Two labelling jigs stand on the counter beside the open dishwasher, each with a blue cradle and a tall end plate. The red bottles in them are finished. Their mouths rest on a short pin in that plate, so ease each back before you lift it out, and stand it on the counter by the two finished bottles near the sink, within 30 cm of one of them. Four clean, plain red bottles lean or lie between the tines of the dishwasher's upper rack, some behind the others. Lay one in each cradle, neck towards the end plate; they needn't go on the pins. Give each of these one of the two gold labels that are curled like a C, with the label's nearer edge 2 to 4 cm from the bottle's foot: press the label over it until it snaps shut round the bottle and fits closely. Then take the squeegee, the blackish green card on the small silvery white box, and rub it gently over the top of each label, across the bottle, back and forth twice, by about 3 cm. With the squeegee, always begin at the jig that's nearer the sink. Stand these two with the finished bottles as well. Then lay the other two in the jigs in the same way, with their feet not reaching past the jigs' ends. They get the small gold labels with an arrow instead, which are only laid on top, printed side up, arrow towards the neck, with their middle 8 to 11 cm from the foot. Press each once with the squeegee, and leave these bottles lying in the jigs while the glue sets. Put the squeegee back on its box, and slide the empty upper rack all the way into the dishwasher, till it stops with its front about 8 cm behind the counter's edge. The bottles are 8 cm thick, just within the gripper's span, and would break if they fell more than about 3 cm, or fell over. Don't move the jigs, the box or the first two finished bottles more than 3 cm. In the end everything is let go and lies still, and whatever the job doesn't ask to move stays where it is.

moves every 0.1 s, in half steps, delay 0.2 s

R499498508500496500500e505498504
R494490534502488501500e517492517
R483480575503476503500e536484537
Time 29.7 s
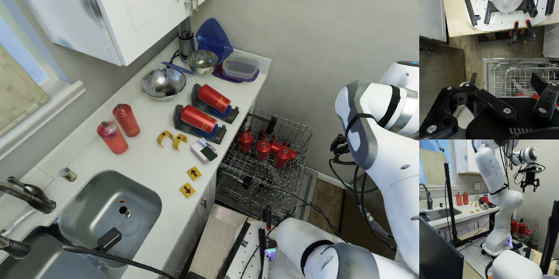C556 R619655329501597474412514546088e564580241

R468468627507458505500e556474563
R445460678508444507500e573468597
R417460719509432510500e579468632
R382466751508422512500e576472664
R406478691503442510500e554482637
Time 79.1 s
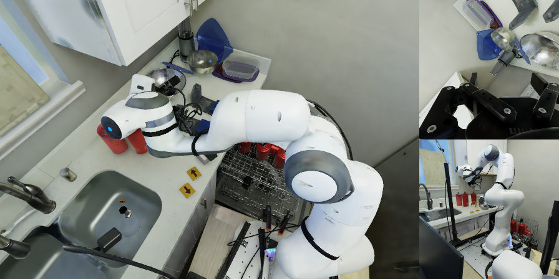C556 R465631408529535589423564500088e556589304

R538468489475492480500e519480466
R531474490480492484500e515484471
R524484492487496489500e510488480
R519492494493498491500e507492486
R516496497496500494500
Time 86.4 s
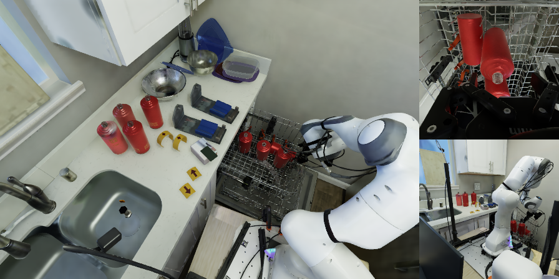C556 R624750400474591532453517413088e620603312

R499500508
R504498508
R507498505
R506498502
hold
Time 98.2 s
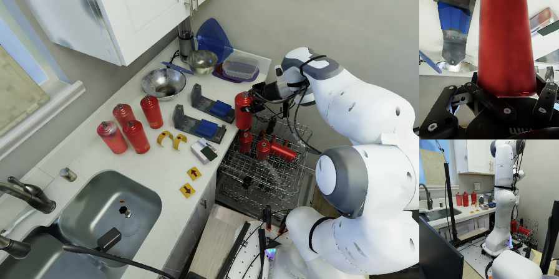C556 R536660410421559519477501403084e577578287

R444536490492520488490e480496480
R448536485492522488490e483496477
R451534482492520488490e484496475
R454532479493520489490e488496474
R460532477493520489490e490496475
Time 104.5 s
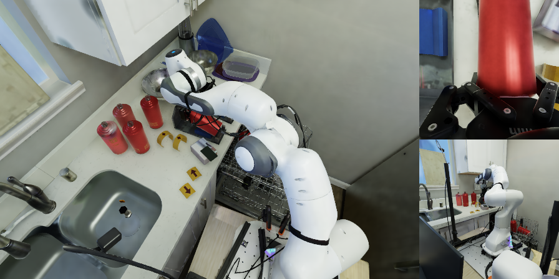C556 R483696421515599496455503411084e544619329

R501546496492496499490
R501546496492496499490
R501542496492496499490
R501534496492496497490
R501520496494496498490
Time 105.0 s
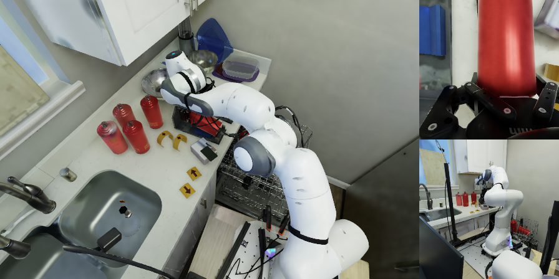C556 R482698422515599495455503411084e544621330

R501506496
R503496499
R503492499
R504490500
R504490500
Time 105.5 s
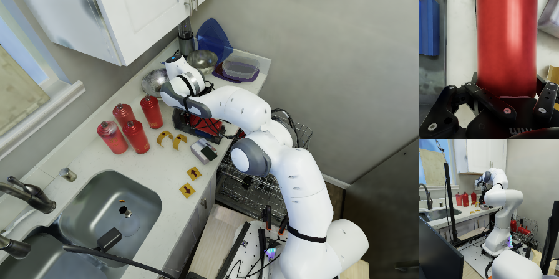C556 R482704421516598492456500410084e542625331

R503492497
R503492497
R503492499
R503494499
R503494499
R503496499
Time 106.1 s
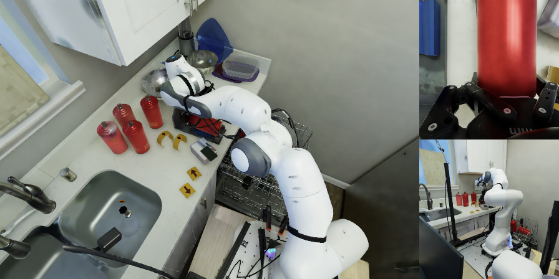C556 R482703421516598492456500410084e542625331

R501496496500500500514
R501496496
R501496496
R501498496
R502482494
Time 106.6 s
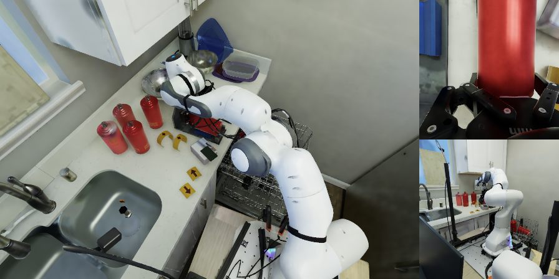C556 R482703422516598493456500410088e542625331

R502466494
R516442487499500504500
R530424481502500507500
R559414467504500512500
R588414452503500514500
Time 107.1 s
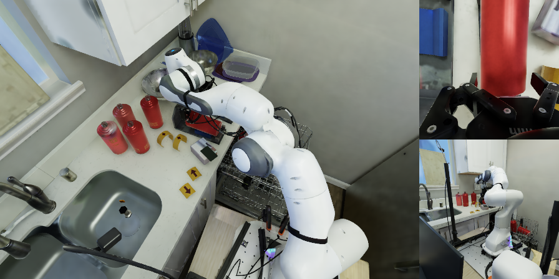C556 R483694421516599494456501410088e544620329

R605416441506500517500
R613420431508500518500
R612424422508498518500
R609428419511498517500
R574458433508498512500
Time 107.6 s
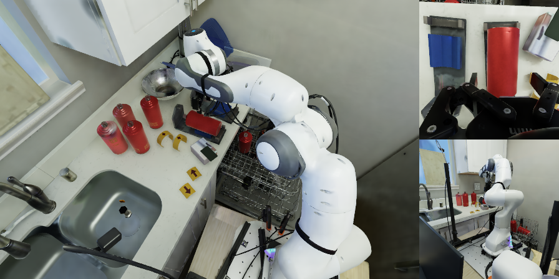C556 R499674417507600496456499410088e556600319

R539488453508498507500
R507514470507498505500
R488526485505498504500
R482528496505498504500
R483522500505498504500
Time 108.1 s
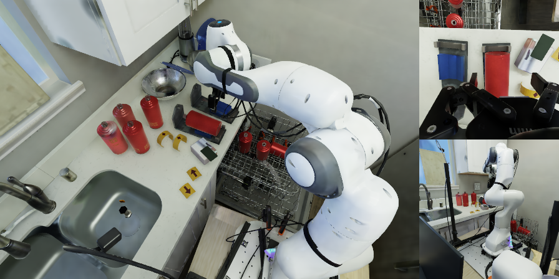C556 R512663409502600498456499410088e566586304

R486514503
R492504504
R497496503
R499494502
R502494501
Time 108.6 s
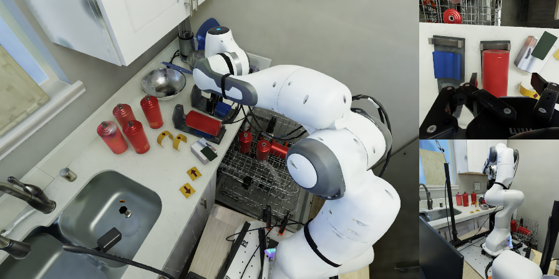C556 R510668408501600500457500410088e566585303

hold
hold
hold
hold
R502510505499500502500e500502506
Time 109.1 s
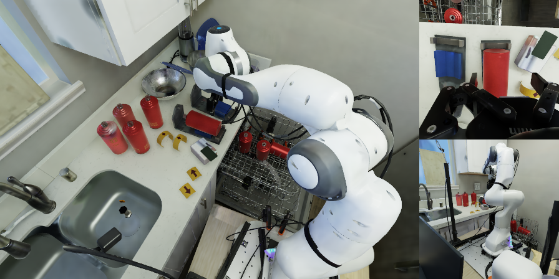C556 R510667408500600501457501410088e566585303

R513528518499498504500e505506515
R527558536498496510500e512512526
R546594553498492516500e520520539
R564628570500488523500e529528555
R585658581502488529500e539536568
R608676583506488530500e551542574
R630686576510490531500e563548577
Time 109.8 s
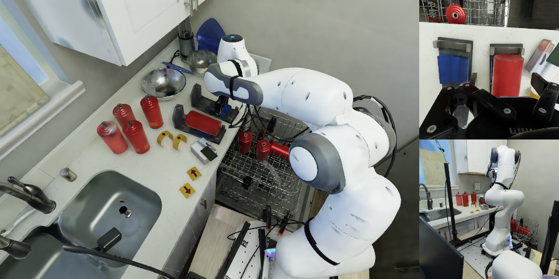C556 R517676413495600501458499409088e569586306

R648690566515494529500e574552572
R663688550519498524500e582554567
R674684532523500519500e587556560
R677674512525502513500e590558550
R675662494524504509500e589556542
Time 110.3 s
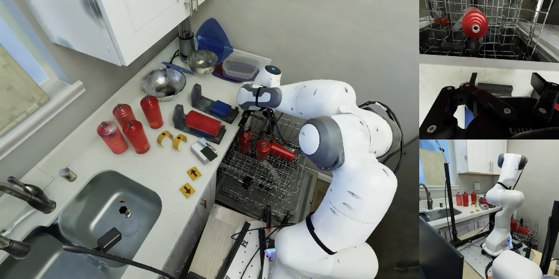C556 R545710427478597508461499408088e581594318

R666646478523506502500e586554532
R647626467518506498500e580550525
R621604462515506495500e568544517
R589580467512504496500e555536514
R553552479510502497500e535528509
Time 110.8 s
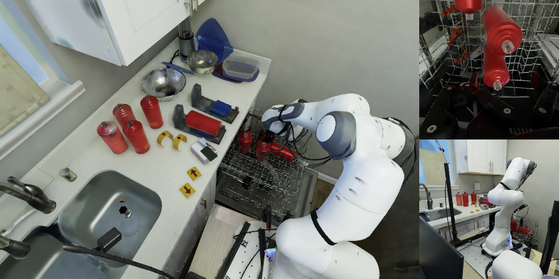C556 R582740424476594523456511411088e597603324

R517530494e518518509
R495514507
R487506512
R487506512
R490506511
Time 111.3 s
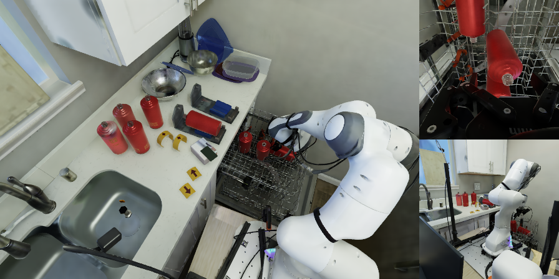C556 R595750418479593529453516413088e605606325

R492508510
R492508510
R494508511
R496506511
R498504510
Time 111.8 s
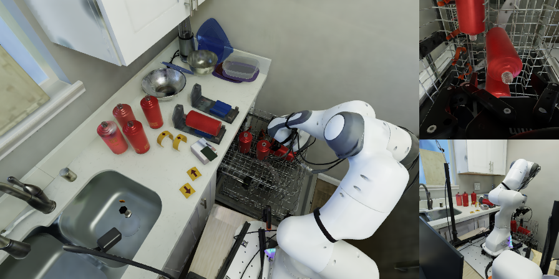C556 R594750418479593529454517413088e604606325

R499502508
R500500506
R499500502
hold
hold
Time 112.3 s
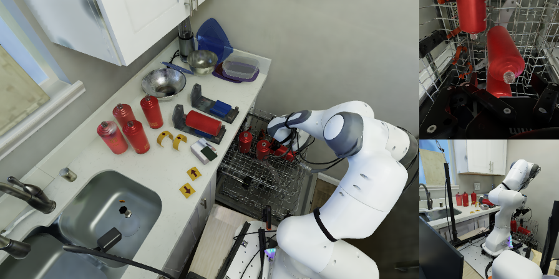C556 R594751420478593530454517413088e605608326

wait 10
R494510498506496513500
R490524498514494525500
R487534500523492536500
R495542502529492543500
R497544509533494544500
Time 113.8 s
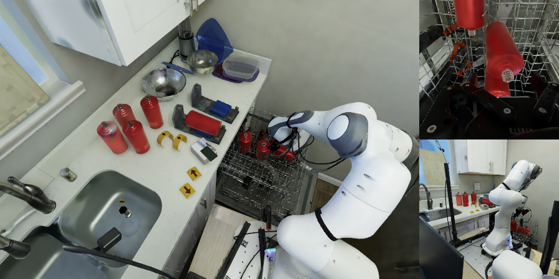C556 R592752419472591531455516412088e610611325

R492538516535494545500
R488532527536494545500
R486528538539496544500
R486522544536496541500
R485518546532498535500
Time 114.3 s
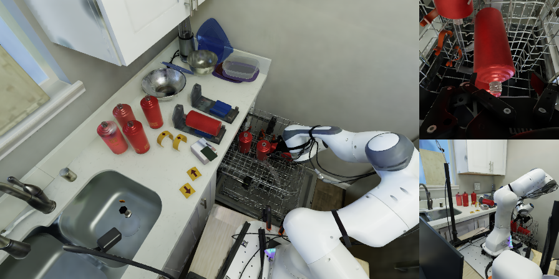C556 R590762415449576539457517411088e638631316

R486510550524500526500
R484510549517500517500
R480512544511498510500
R478514537506498507500
R479516528505498504500
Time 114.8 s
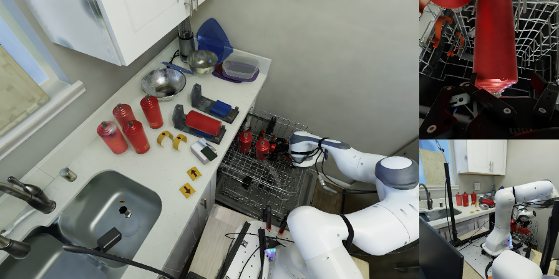C556 R587767419437561549454521414088e649651308

R482516519
R481516516
R482514515
R480514514
R478514513
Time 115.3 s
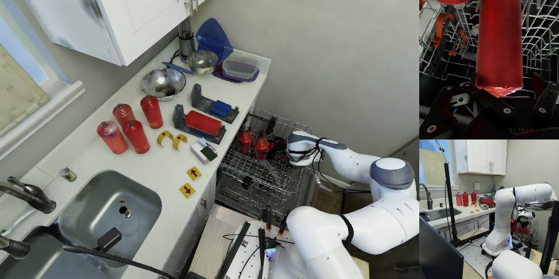C556 R585769423436559550453522415088e648656310

R479512509
R483510506
R486508503
R487506500
R488506498
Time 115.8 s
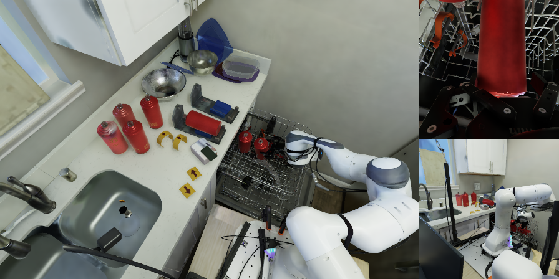C556 R584771425436558550453522415088e647658311

R488506498
R488504498e495500507
R488504498e495500507
R490504498
R489502496
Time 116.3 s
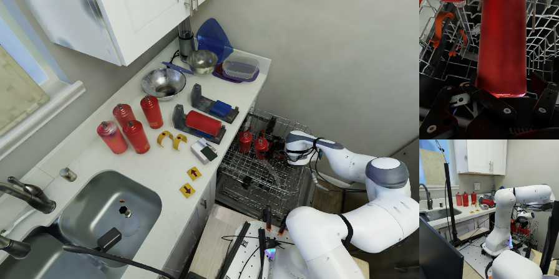C556 R584771425436558550453523415088e647659311

R491502497
R491502497
R491502497
R491502495
R491502495
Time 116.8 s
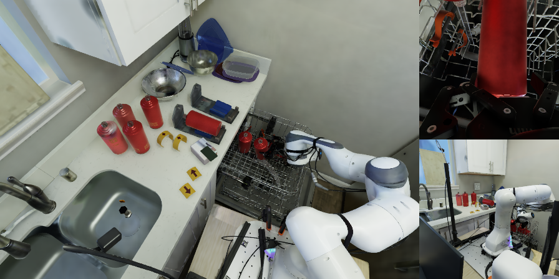C556 R583771425436558551454523415088e647659312

R491502495
R491502495
R491502495
R491502495
R491502495
R491502495
R491502495
R491502495
R491502495
R491502495
R491502495
R491502495
R491502495
R491502495
R491502495
R491502495
R491502495
R491502495
R491502495
R491502495
R491502495
R491502495
R491502495
R491502495
R491502495
R491502495497498501472
R491502495497498501472
R492502493497496501474
R489504490497496501479
R490504488497496501480
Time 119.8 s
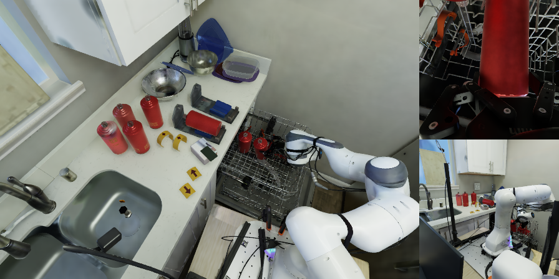C556 R584771426436558551453524415081e646659312

R490504488497496501480
R482458480
R474412471
R471366468
R473324464
R481342465
R507334475
